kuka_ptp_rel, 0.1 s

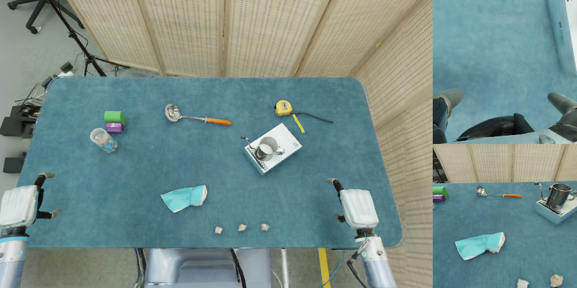R joints 8 -65 3 -98 -79 76 -17, 327 -394 130, 27 19 -94, 92 23 31, 95, tips -10 75 130, -26 159 134, -26 77 91, -40 74 78, -56 68 70. L joints -6 -64 -5 -99 72 81 14, 324 451 162, 41 -24 -88, 91 17 38, 96, tips 0 70 133, 12 159 139, 25 76 97, 36 77 77, 51 74 68. Camera 221 -25 869, 36 -1 -93, 1 -100 1

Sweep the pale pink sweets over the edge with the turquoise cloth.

R: PTP_REL {A1 0.79, A2 0.08, A3 0.35, A4 -1.45, A5 1.03, A6 -0.40, A7 -2.51}
L: PTP_REL {A1 -0.29, A2 -0.89, A3 0.96, A4 1.99, A5 3.23, A6 0.45, A7 -0.04}
